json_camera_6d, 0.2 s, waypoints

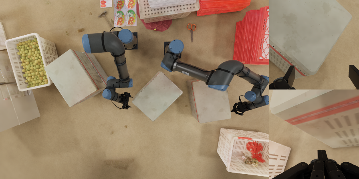R 947 213 1403, -38 43 82, -15 -90 40, 1. L -28 121 1352, 64 28 72, -13 96 -26, 88. Camera 1617, -11 13 -99
{"right": {"position": [0.947, 0.213, 1.403], "rotation": [-0.911, -0.030, -0.412, -0.152, -0.902, 0.403], "gripper": 0.001}, "left": {"position": [-0.028, 0.121, 1.352], "rotation": [0.760, -0.070, -0.646, -0.130, 0.958, -0.257], "gripper": 0.088}}

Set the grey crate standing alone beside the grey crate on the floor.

{"right": {"position": [0.938, 0.213, 1.400], "rotation": [-0.914, -0.013, -0.406, -0.168, -0.898, 0.407], "gripper": 0.000}, "left": {"position": [-0.028, 0.121, 1.352], "rotation": [0.761, -0.069, -0.646, -0.131, 0.957, -0.257], "gripper": 0.088}}
